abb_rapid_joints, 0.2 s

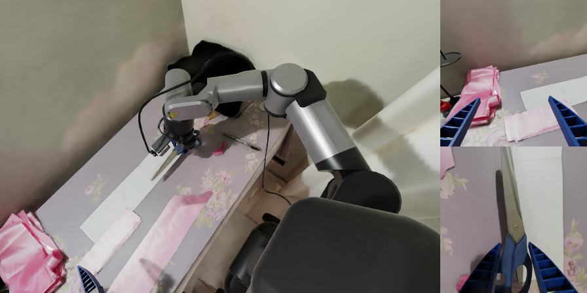R joints -91 -56 75 -75 80 -76 45, 481 -158 57, 8 18 -98, 99 -10 6, 42. L joints -3 19 38 -136 -122 -70 -67, 436 316 174, 93 -26 -25, -27 -96 -3, 102. Camera 192 5 757, 22 -33 -92, -82 -57 1
T_ROB_R: MoveAbsJ [-91.1,-56.1,75.0,-75.2,80.4,-76.4,45.1], vmax, fine, tool0;
T_ROB_R: g_MoveTo 42.5;
T_ROB_L: MoveAbsJ [-2.9,19.0,38.2,-136.2,-121.8,-69.9,-66.5], vmax, fine, tool0;
T_ROB_L: g_MoveTo 102.2;

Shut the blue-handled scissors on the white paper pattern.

T_ROB_R: MoveAbsJ [-93.2,-49.7,77.0,-61.9,78.8,-76.9,36.8], vmax, fine, tool0;
T_ROB_R: g_MoveTo 0.0;
